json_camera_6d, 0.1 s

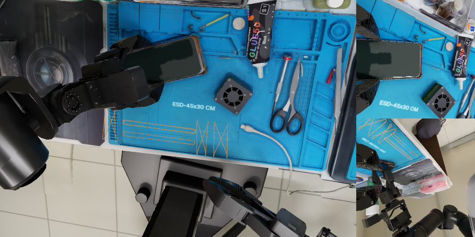R 58 112 604, -77 -52 35, -41 -1 -91, 27. L -43 -108 705, 58 -35 74, 26 93 24, 74. Camera 702, -19 31 -93
{"right": {"position": [0.058, 0.112, 0.604], "rotation": [-0.481, 0.851, 0.208, -0.410, -0.009, -0.912], "gripper": 0.027}, "left": {"position": [-0.043, -0.108, 0.705], "rotation": [0.773, -0.051, -0.633, 0.260, 0.935, 0.242], "gripper": 0.074}}

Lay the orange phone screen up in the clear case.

{"right": {"position": [0.058, 0.112, 0.604], "rotation": [-0.481, 0.851, 0.208, -0.410, -0.009, -0.912], "gripper": 0.028}, "left": {"position": [-0.040, -0.106, 0.708], "rotation": [0.774, -0.032, -0.632, 0.258, 0.928, 0.269], "gripper": 0.058}}
